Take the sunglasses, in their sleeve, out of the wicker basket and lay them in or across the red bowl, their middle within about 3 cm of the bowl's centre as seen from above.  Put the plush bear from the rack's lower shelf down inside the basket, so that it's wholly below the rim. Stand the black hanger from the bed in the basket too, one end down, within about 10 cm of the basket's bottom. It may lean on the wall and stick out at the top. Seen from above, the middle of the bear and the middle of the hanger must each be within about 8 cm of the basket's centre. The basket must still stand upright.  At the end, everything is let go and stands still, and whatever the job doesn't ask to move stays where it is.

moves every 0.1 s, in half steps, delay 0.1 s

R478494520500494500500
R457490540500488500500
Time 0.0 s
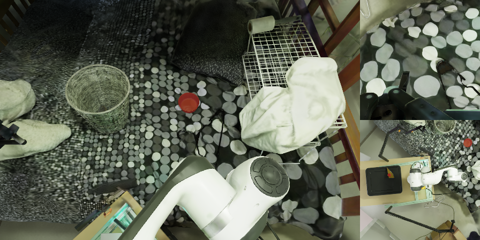C563 R534675268495600500417496555087e452574190

R435484558500482500500
R445484548502488500500
R441480549502488500500
R437476550502488500500
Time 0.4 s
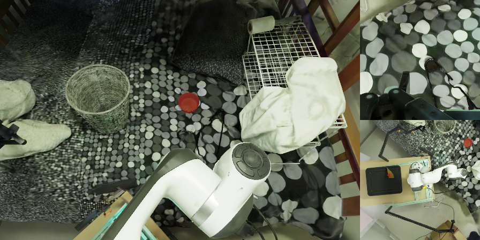C563 R528674274496600499413497549087e452574189

R427474559502486500500
R442476545500490502500
R439474549500490502494
R436474552500488502494
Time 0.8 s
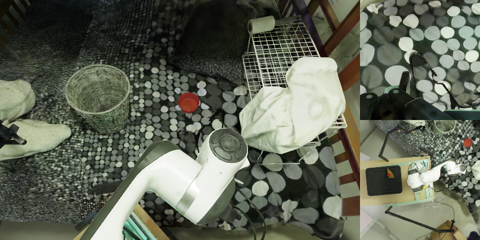C563 R519673282498600500409498541087e452575187

R428472561499486504495
R443476548497490504500
R441476549497490504500
R438478555497488504500
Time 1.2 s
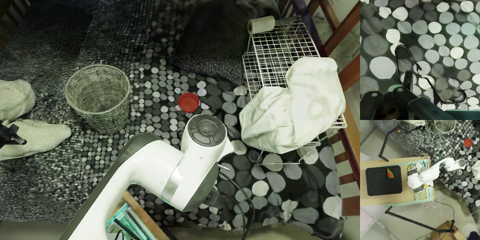C563 R511670289499600501406498533081e453575187

R428476565497486505500
R442482552495490505500
R442482555495490505500
R439482559495488505500
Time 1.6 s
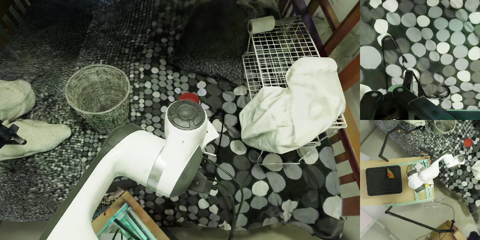C563 R503668295499600501404499527081e454574188

R429480567497486505500
R420480573495486505495
R417482575495484503495
R417484577495484503500
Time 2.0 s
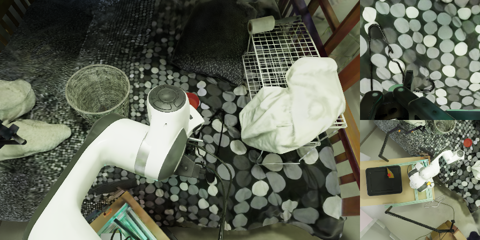C563 R493666304500600501402499517078e457573192

R417486577495486505500
R418486579495486505500
R420486580497486505500
R420488580497486505500
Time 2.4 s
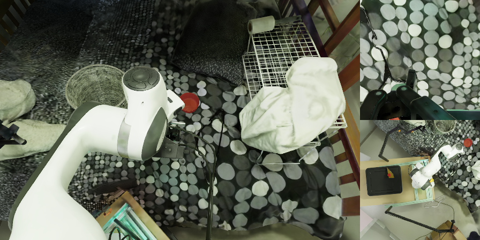C563 R483664312500600501400500509076e459571197

R418490581497486505500
R418492581497488505500
R438494563497492504500
R440494563497492504500
